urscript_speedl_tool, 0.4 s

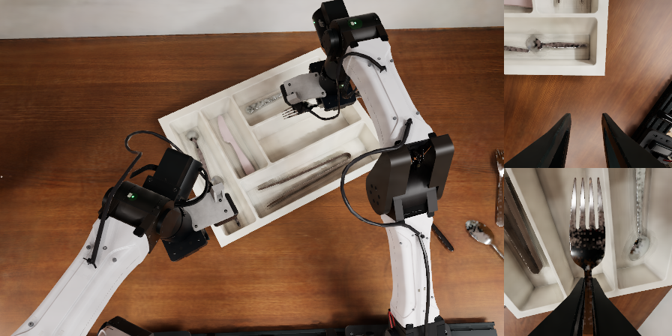R 157 778 462, -3 100 8, -29 -9 95, 8. L -105 757 172, 17 98 9, 47 0 -88, 35. Camera 894, 0 93 37, 100 0 0

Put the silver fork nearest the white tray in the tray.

speedl(in_tool([0.051, -0.002, 0.109, 0.11, 0.02, -0.24]), a=5) # right
rq_move(255) # right
speedl(in_tool([0.000, 0.000, 0.000, 0.00, 0.00, 0.00]), a=5) # left
rq_move(157) # left
